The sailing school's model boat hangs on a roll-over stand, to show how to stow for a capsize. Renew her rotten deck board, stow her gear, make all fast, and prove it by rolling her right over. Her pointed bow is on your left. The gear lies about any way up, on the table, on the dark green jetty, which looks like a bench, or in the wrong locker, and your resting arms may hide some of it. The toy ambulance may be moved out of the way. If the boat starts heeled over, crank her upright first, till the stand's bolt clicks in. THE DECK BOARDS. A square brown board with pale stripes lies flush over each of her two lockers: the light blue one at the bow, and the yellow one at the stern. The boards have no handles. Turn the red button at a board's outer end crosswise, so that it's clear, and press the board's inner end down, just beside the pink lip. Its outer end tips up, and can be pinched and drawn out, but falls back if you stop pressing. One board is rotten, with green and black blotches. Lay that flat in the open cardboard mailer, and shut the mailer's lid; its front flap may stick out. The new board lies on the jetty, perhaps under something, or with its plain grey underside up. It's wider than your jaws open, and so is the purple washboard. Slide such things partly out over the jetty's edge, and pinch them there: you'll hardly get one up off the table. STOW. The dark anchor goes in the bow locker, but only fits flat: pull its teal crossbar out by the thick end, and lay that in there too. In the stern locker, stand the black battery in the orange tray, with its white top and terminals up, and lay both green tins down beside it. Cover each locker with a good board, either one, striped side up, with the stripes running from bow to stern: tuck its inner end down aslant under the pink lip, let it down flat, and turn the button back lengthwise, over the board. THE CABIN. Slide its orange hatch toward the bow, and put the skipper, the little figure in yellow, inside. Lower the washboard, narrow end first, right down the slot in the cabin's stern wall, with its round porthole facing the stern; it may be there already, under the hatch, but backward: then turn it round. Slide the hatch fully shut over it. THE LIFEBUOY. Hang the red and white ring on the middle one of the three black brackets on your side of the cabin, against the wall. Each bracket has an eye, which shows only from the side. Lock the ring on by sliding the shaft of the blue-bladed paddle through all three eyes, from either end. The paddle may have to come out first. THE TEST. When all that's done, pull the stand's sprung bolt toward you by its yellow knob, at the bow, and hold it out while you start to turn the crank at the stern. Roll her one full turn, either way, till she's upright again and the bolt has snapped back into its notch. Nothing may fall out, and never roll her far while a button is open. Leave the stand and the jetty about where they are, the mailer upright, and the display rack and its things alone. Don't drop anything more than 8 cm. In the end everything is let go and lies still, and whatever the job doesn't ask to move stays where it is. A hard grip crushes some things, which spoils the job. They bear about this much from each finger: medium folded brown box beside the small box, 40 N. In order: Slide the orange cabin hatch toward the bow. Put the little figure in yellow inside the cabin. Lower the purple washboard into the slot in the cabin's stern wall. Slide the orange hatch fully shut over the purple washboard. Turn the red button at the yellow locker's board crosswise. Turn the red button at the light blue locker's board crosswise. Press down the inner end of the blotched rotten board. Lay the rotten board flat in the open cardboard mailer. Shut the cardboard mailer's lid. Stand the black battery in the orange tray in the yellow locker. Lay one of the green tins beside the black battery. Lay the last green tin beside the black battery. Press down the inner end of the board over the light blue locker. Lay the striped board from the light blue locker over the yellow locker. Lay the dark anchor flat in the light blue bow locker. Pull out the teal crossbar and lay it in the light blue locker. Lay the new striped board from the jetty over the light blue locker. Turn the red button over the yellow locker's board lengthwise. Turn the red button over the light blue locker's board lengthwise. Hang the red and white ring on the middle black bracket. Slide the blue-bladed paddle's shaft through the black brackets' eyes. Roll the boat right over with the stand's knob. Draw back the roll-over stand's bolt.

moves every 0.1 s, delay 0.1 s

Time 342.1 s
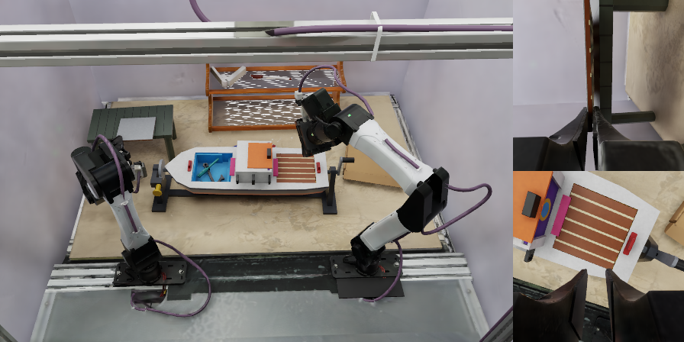C549 R534726472474576559593503537023 L394750508545508589500600491005

L501500498
L500501498
L500501498
L500501498
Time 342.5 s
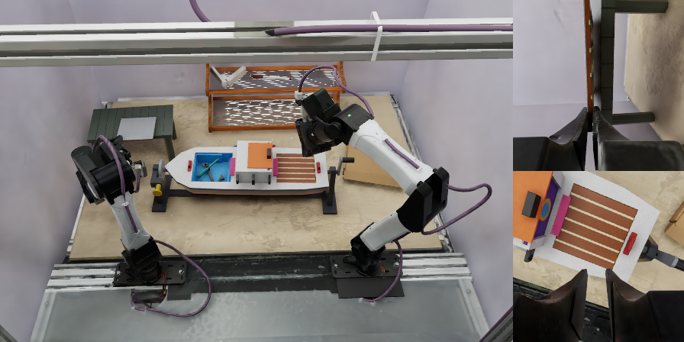C549 R534726472474576559593503537023 L394750508546508589501599490005

hold
L500501498
L500502499
L500502499
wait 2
L500489499
L500478499
L500467499
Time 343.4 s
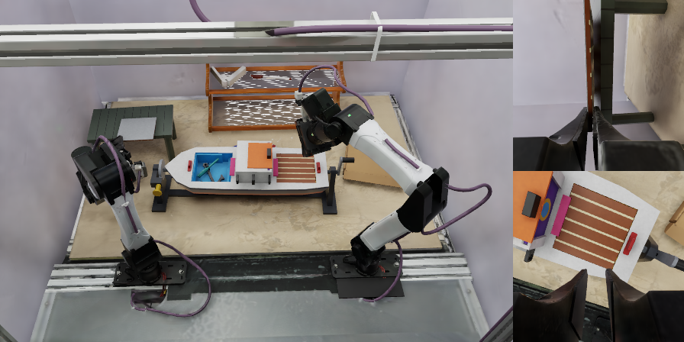C549 R534726472474576559593503537023 L394749507546509589501599490005

L499461501
R486501501501501501500 L499470504496500496496
R471502503503502501500 L500481507492499492496
R458502505504504502500 L502491507488498487496
